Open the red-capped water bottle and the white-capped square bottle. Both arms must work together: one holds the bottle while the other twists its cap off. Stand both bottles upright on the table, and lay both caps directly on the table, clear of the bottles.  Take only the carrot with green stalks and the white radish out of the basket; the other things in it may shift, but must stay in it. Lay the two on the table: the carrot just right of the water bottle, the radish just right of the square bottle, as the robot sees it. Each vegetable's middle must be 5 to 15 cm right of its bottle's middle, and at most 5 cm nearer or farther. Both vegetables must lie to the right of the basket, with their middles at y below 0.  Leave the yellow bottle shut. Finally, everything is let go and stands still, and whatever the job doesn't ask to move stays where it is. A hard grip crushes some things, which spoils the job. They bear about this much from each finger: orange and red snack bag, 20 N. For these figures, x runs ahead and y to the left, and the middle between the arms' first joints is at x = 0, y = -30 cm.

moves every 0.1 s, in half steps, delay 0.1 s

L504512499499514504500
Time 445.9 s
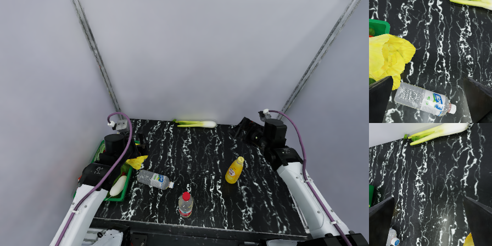C546 R565638370473537589587550505088 L449640352507544590598478503089

L507524496498526507500
L511536495498540513500
L516536493501550516500
L521526493505558517500
L526520495508562517500
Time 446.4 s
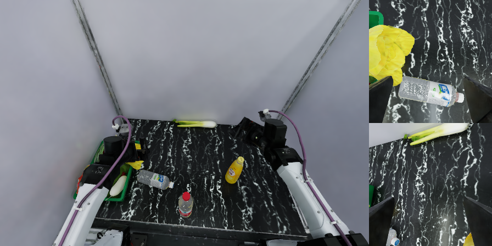C546 R565638370473537589587550505088 L449649350521551584598483486089

L526520495510564516500
L527526496507566516500
L527534496505566517500
L528538495503566517500
L527542488503566517500
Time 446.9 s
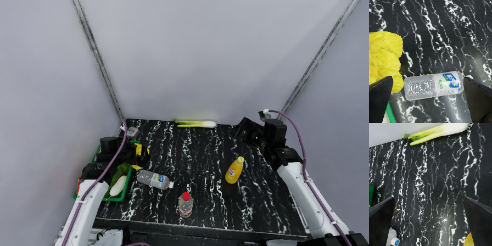C546 R565638370473537589587550505088 L452655350543553573588491454089

L524544485501566516500
L523542483501566516500
L522538482501566516500
L522532482503566514500
L520522483505566514500
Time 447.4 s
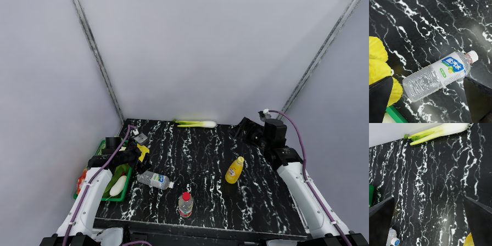C546 R565638370473537589587550505088 L455666348560561551567496426089

L520522483505564511500
L522524482505564511500
L522526479503564511500
L523526478501564510500
L524526476501566510500
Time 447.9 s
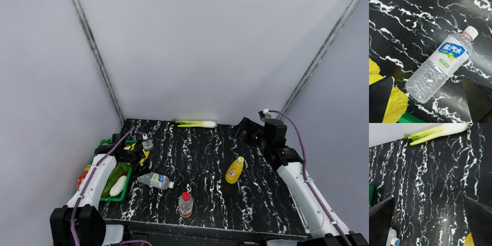C546 R565638370473537589587550505088 L457674347567568528538500408089

L526528475500566508500
L525528474498564510500
L520526475497560508500
L515516478498546507500
L509514478498540507500
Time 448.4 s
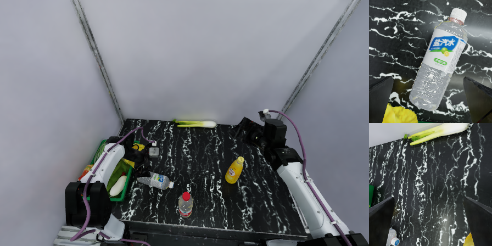C546 R565638370473537589587550505088 L460682345568573504504501400089

L507510479498536507500
L507510482496534507500
L506510483496530507500
L505510482494528506500
L505508482494526506500
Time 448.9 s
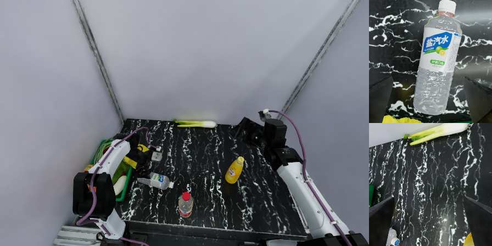C546 R565638370473537589587550505088 L461686344564576492486501401089

L506508483494526506500
L505506485494522506500
L502500484493516504500
L500494486493510501500
L500490486494506500500
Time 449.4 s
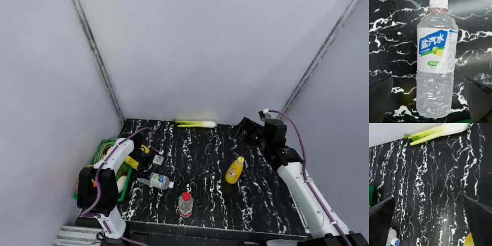C546 R565638370473537589587550505088 L462688343560578485475501403089

L502490484493504498500
L502490484493504498500
L502492487493502498500
L502494490
L502498493
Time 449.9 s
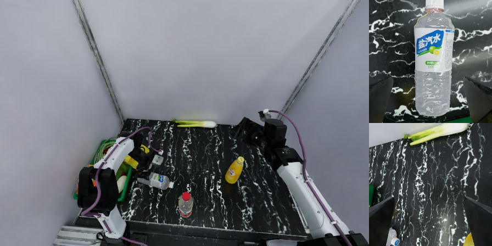C546 R565638370473537589587550505088 L462687342560578483474500404089

L501500496
hold
hold
L503498503
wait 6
L499500501510498510500
L494500503518496522500
L489500503526496536500
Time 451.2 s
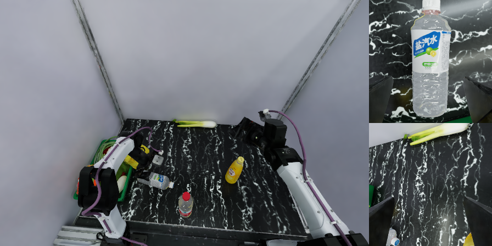C546 R565638370473537589587550505088 L463687342559579483473499404089

L477500500530492546500
L469502505533490552500
L462510509533488554500
L457520513529488559500
L456526515529486561500
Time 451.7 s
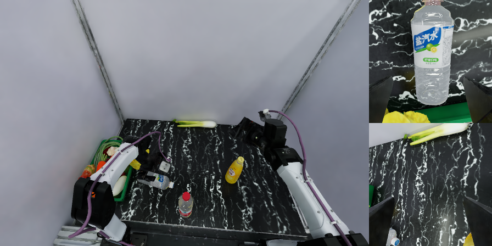C546 R565638370473537589587550505088 L462687340538592495471507405089

L453536517521488563500
L453544517516488563500
L454554519507490554500
L457572516496490545500
L462584512495490532500
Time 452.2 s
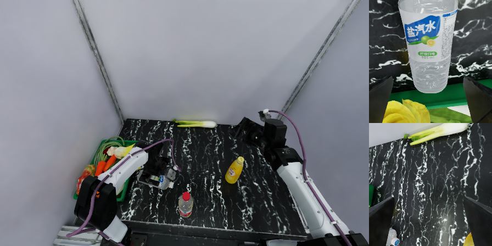C546 R565638370473537589587550505088 L459695341509600498470501405089

L470582509501492521500
L477576508508494514500
L483570511510496510500
L486550517511496509500
L487532515510496507500
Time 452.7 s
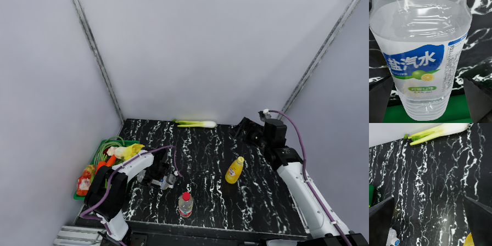C546 R565638370473537589587550505088 L457709341503600495472496404089

L486514514510496507500
L486508508508496509500
L483508503505496509500
L482508501504496510500
L483508500503498509460
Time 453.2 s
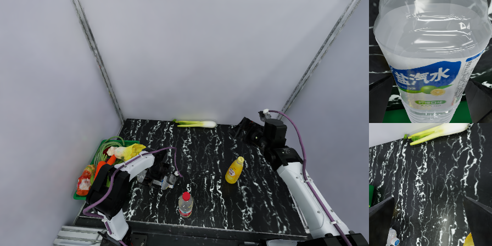C546 R565638370473537589587550505088 L457711342502600497473498404089

L490504501503498506460
L494502503503500503460
L497502500501500501460
L500476500503500500460
L503452497501500499460
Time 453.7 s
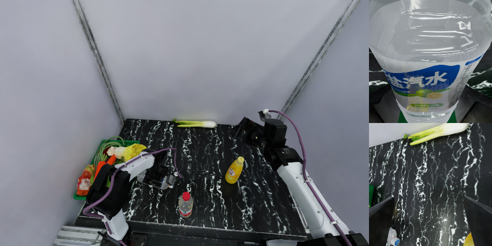C546 R565638370473537589587550505088 L456711342500600498473498404057

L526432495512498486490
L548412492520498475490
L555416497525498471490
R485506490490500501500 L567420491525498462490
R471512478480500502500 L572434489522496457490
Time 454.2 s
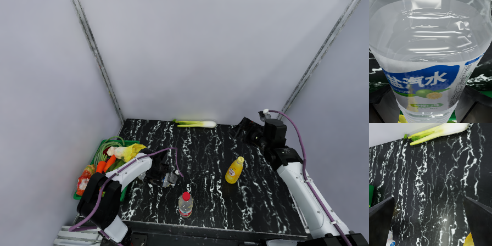C546 R565638370473538589587550505088 L460700342508599510475512404057

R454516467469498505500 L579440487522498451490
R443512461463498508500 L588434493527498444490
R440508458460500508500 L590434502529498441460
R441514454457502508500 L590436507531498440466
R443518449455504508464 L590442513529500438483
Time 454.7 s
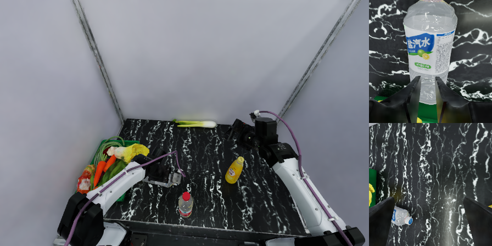C546 R554642363469554578585553497088 L471692339532592525483531407011

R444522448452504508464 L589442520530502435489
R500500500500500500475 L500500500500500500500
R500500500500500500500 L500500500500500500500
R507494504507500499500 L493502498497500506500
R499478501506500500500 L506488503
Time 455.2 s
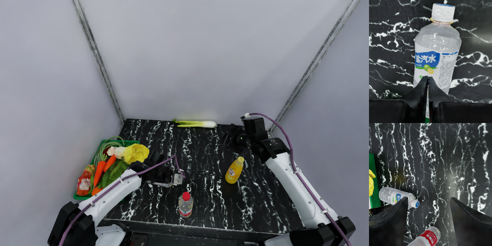C546 R549646359468565569584553489053 L475692338540587529489536407000

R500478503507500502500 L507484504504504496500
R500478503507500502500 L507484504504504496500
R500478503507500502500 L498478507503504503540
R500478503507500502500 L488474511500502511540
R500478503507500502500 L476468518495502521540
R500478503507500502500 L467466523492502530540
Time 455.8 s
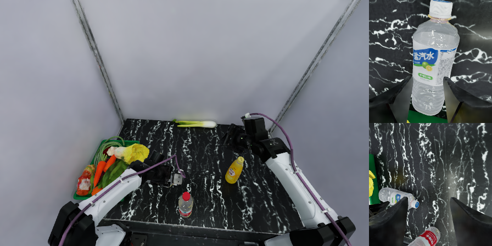C546 R549646359468565569584553489053 L474689339537588529487535407042

R500478503507500502500 L457482522487502535540
R500480503506500500500 L447496517482502539532
R500484500 L446508513477502539510
R500490500 L449516513474502539505
L456526512471504536500
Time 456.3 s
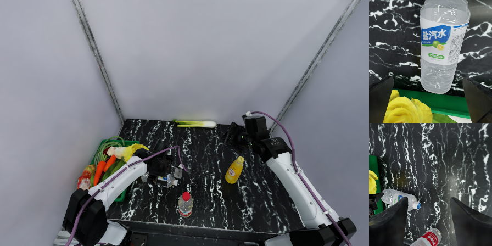C546 R549644360468562571584554491053 L468689343518596520481523404087

L460534511470504532500
L466540508470504526500
L473544507473504521500
L482546504481504515500
L489546503489504508500
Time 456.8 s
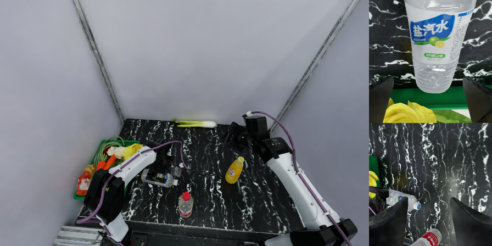C546 R549643360468562571584554491053 L463698345503600503478504402088

L491546503496502504500
L493554501
L494562503
L496560507
L498544510
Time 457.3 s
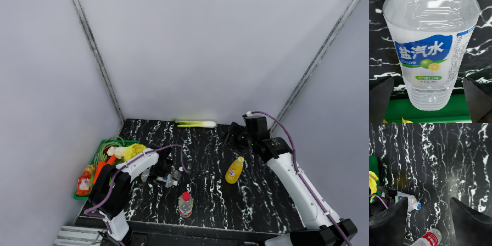C546 R549643360468562571584554491053 L462706344501600501478501402088

L497526508
L498514507
L496510504
L493510498
L492510497
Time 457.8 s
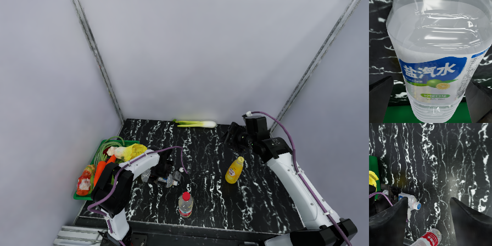C546 R549643360468562571584554491053 L463708346502600502478503403088

L492512497494502503460
L492510497494502503460
L494508497496502501460
L497506500497502500460
L499482499497502500460
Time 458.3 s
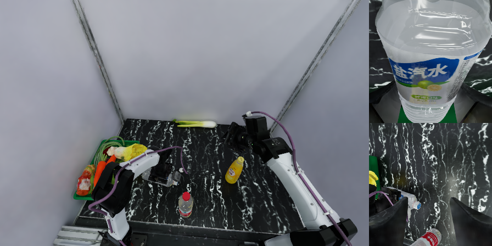C546 R549643360468562571584554491053 L462709346501600502477502403057

L500460497499500499460
L516436490503498492490
L533414485510494482490
L546402481515492475490
L561392480519490465490
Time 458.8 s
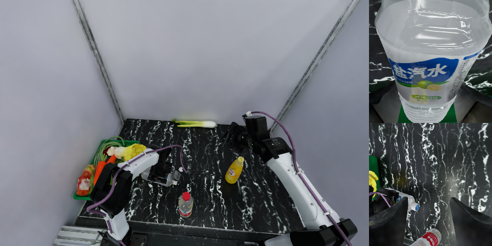C546 R549643360468562571584554491053 L463704345503600503478503402057

L574392479518490461490
L574404482516492462490
L578410486515492458490
L584414489515492455490
L586424495514492448490
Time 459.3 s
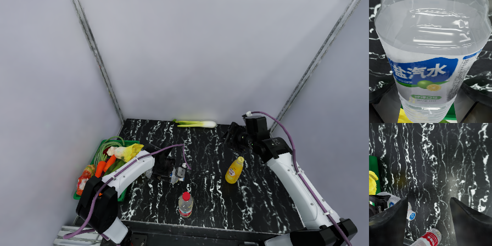C546 R549643360468562571584554491053 L473691341520597511483515403057

L593432502515492441490
R483506488490496501500 L592446509518490435490
R468510475482494501500 L588462507517490434490
R450516462472492502500 L583474503517490434490
R441526454463494502500 L585472510518490432490
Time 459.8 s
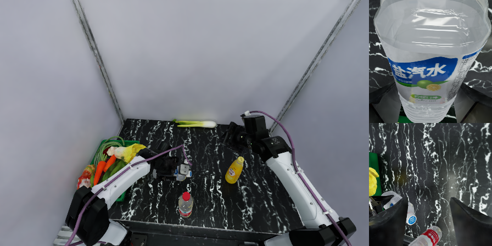C546 R545643358466565568585553492053 L483688340544588519495524403057

R443534447458496502500 L586468514521490430490
R446536444455498502500 L587462519523490428490
R446536441452498502500 L585458519523490428490
R447532440452498502500 L582454521524490430490
R443532438450498503500 L579448521523492431490
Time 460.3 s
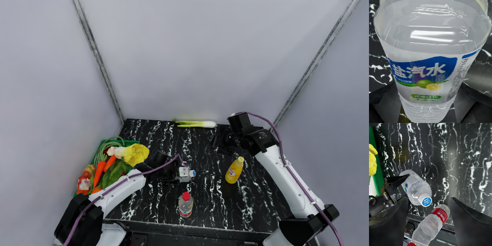C546 R533646350462577551585550487053 L491694339565570529512528405057

R447532437450498503500 L575444523524492435490
R463526447460500502500 L565436521522496445490
R470522451463502502500 L559434518522498451490
R474518456466502502500 L553434515521500455490
R472516460469502502500 L549442511519500459490
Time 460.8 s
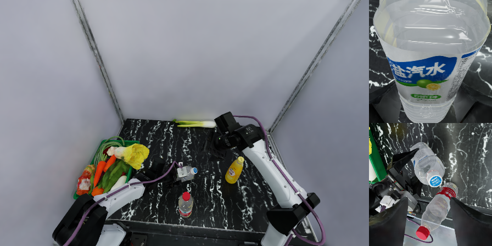C546 R525648343461585535586547480053 L497695342576553538525529408057

R472518463472502502500 L545448507516502465490
R482518470476502501500 L539448506513504471490
R486512474477502502500 L537452506513504473490
R488510479480502502500 L534460503512504475490
R486510477480502502500 L531468501510502476490
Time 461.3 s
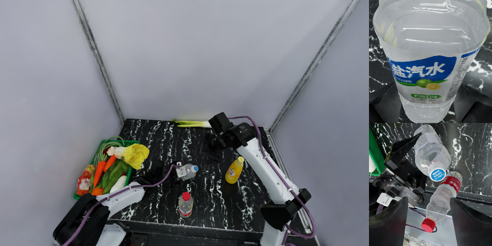C546 R521650340460588527586546477053 L500693343580543542531531410057

R484514474479502501500 L533468499510504476490
R482512473479502501500 L532464502510502476490
R486512477480502502500 L531462503510502476490
R492510480483502503500 L528460503510504479490
R496510484484504501500 L524460502510504482490
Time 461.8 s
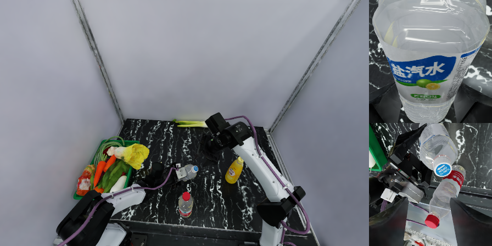C546 R518650337459589522586545476053 L501695342582538543533529410057

R499508487487504501500 L524460502510504485490
R497508489489504500500 L523462500509504486490
R497508489489504500500 L521466499507504487490
R499508490489502500500 L517470500506504489490
R499508490490502501500 L511476500506504492490
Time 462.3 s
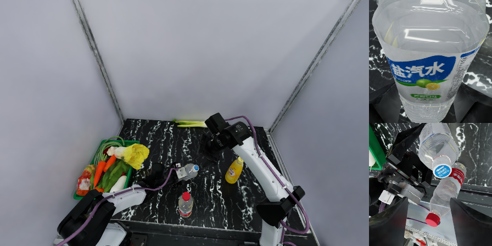C546 R518651337460589520586545474053 L503692342584533543534530411057

R500506494493502501500 L507482502503502494490
R501502496 L503488500
R503502497 L503492500
R504504499 L500494500
R504504499 L500494500
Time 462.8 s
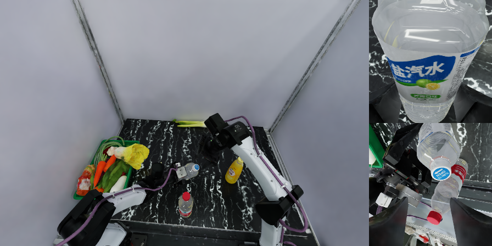C546 R517651336459589518585545472053 L504691342585531542534530411057

R503504500 L499494501
L499494501
L499496501
hold
hold
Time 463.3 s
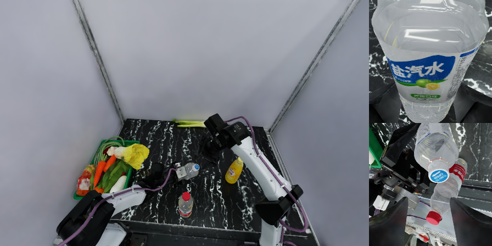C546 R517652335460590517585544472053 L504690342585530543534530411057

hold
R500496500
R500496500
R500496500
R501494501
R501494501
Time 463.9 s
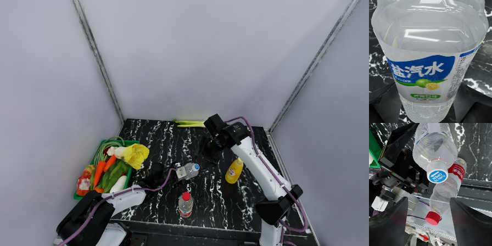C546 R517652335460590517585543472053 L504690342585531543534530411057

R501494501
R500494500
R500496500
hold
hold
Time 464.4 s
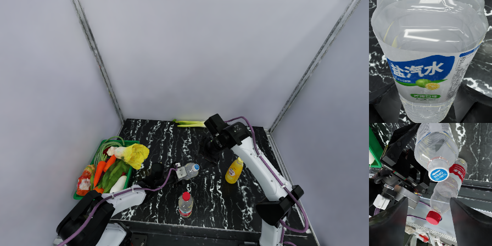C546 R517652335459590517585544472053 L504690342585531542534530411057

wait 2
R500502500
R500506500
R501510501500500497500
R501512501
R503512503
R503516503
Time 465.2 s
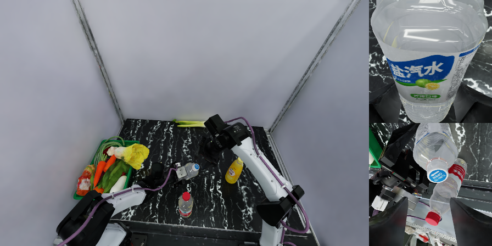C546 R517653335460590517585544472053 L504690342585531543534530411057

R504514504500500497500
R501512504
R503512506
R501516504501500496500
R503514503
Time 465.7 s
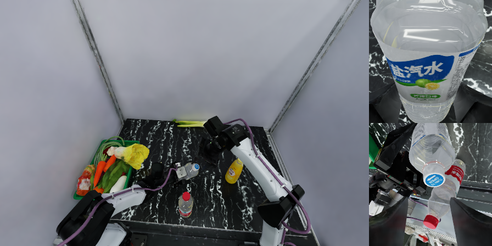C546 R518656335460590516586543471053 L504690342585531543534530411057

R501512504
R503514506
R503512506
R501514504500500497500
R500512506
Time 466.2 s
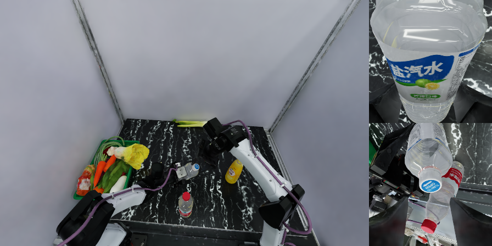C546 R518658336461591516586542471053 L504690342585531543534530411057

R500512506
R500516506
R493534507
R486546511
R487538510
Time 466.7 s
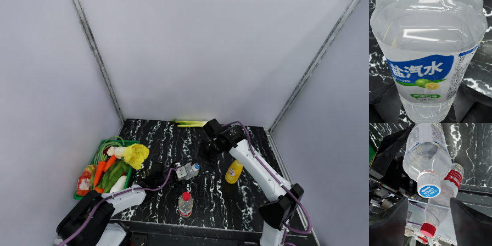C546 R517662336462591515586541471053 L504690342585531543534530411057

R487522510
R490508507
R494506506
R496508501
R497508500500500497460
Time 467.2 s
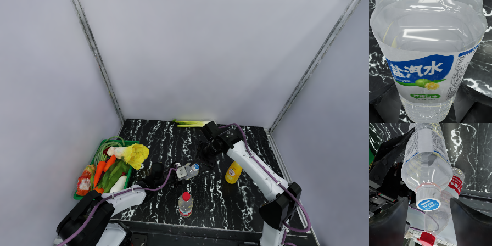C546 R516664337461591517586542472053 L504690342585531543534530411056

R499508499500500497460
R499506499500500497460
R500506500499500499472
R499504499519458490472
R497504500536414482472
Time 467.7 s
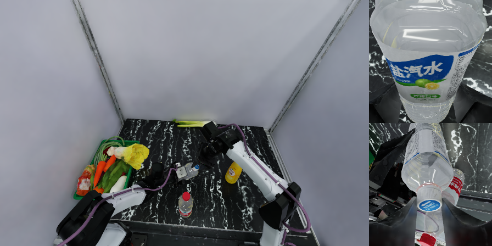C546 R516664337461591517587542473029 L504690342585531542534530411056

R497502500553376474490 L501498501
R497502500561354469490 L503500503
R500504500563344467490 L503502503
R500504500563340467490 L503502503
R500504500563336467490 L503504506
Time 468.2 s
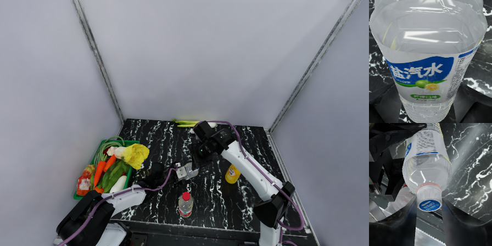C546 R515664337462591519581522554029 L504690342585531542533530411056

R501506499564336466490 L503504506
R501506499564336466490 L503504509
R500504497564336466490 L503502509
R500500497566334467490 L503494511
R497500497566334467490 L504490510504500496490
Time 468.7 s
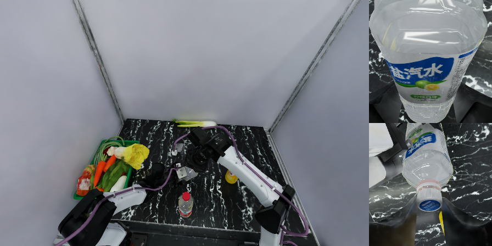C546 R516665337463591518503482598029 L504692342585533542533529410056

R497500500564334469490 L504488513506500497490
R497500500566336467490 L503488514506500497490
R501492499546380475490 L503488514506500497490
R501486496529422484490 L501490513504500496490
R500486497513458490490 L500492511
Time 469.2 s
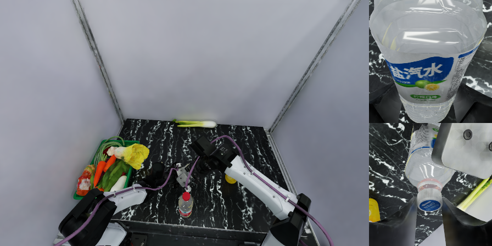C546 R516663337463591519430459559029 L504691343585532542533530410056

R504486493503476494490 L500496508
R509482492500486497490 L500498506
R510478490499490499490 L501498504
R512472489497494500490 L499498504
R512470489497494500490 L499498504
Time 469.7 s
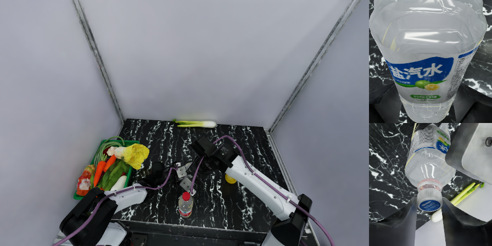C546 R516662337464591518424460551029 L505690343586530541532530410056

R512472489496496501490 L497502503
R510480490496496501490 L496506501
R509484489496496501490 L496506501
R506486489496496501490 L497506500
R506486489496496501490 L499504499
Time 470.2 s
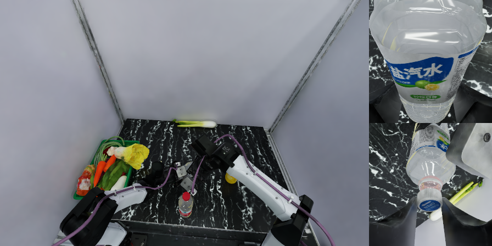C546 R516661337464591518424460550029 L505690344586530542533531411056

R504486490496496501490 L499504499
R502486493 L500504497
R500488497 L500506494
R499494501 L500506494
R500496503 L500506494
